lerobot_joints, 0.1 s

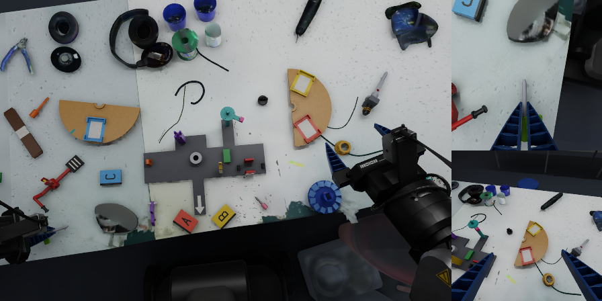R joints 18 -22 -34 -143 124 -72 71, 338 -321 256, 78 19 -59, 26 -96 3, 101. L joints 4 66 -13 -85 -86 -67 -2, 220 395 39, 1 -42 -91, -96 -25 10, 6. Camera 241 -57 859, 17 -2 -99, -11 -99 0
{"right_j1.pos": 18.2, "right_j2.pos": -21.9, "right_j3.pos": -33.6, "right_j4.pos": -143.4, "right_j5.pos": 124.0, "right_j6.pos": -71.7, "right_j7.pos": 70.6, "right_grip.pos": 100, "left_j1.pos": 3.9, "left_j2.pos": 66.4, "left_j3.pos": -12.9, "left_j4.pos": -84.7, "left_j5.pos": -85.5, "left_j6.pos": -67.1, "left_j7.pos": -1.8, "left_grip.pos": 6}

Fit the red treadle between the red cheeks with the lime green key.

{"right_j1.pos": 18.2, "right_j2.pos": -21.9, "right_j3.pos": -33.6, "right_j4.pos": -143.4, "right_j5.pos": 124.0, "right_j6.pos": -71.7, "right_j7.pos": 70.6, "right_grip.pos": 100, "left_j1.pos": 3.1, "left_j2.pos": 63.7, "left_j3.pos": -12.8, "left_j4.pos": -85.6, "left_j5.pos": -82.7, "left_j6.pos": -66.2, "left_j7.pos": -4.9, "left_grip.pos": 0}
